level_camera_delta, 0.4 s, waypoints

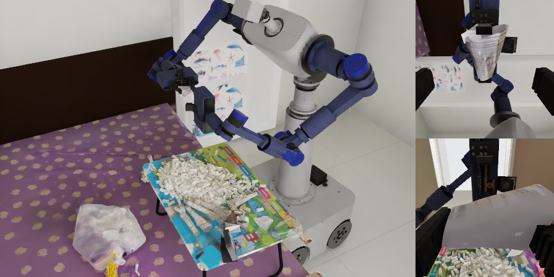R -82 821 1538, 39 0 -92, -92 0 -39, 49. L -55 821 1478, -40 1 92, 1 -100 1, 70. Camera 1452, 0 56 83, 100 0 0

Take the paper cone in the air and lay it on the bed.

R445626507532504522458 L500503503500500500501
